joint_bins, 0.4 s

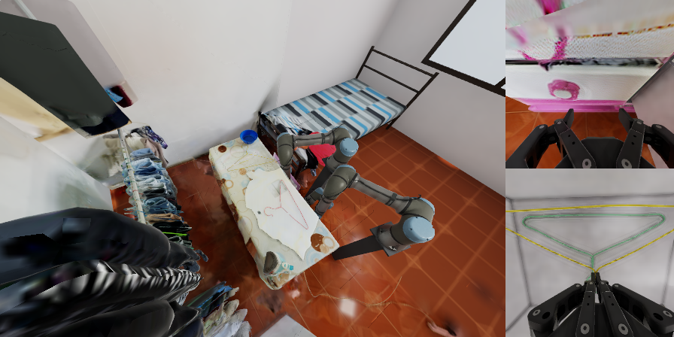R joints -109 -192 -89 10 90 -30, 361 -562 73, -1 0 -100, 17 -98 0, 4. L joints -149 -189 -88 23 131 -64, 308 -148 200, 69 13 -71, 18 -98 0, 88. Camera 878 236 1715, -18 -53 -83, -95 30 1

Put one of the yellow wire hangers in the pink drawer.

128 114 146 124 128 128 7 128 128 128 128 128 128 255
